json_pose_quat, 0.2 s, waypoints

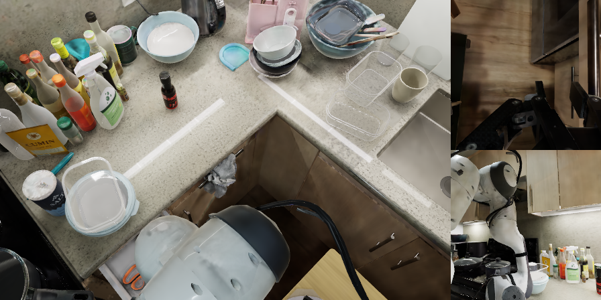R 286 59 -96, 18 45 -87, 97 4 22, 34. Camera 173 30 1000, 34 -32 -88, -68 -73 0
{"arm": {"position": [0.286, 0.059, -0.096], "rotation": [0.087, -0.653, -0.715, -0.235], "gripper": 0.034}}

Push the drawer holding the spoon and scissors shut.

{"arm": {"position": [0.347, 0.058, -0.100], "rotation": [0.037, -0.626, -0.719, -0.298]}}
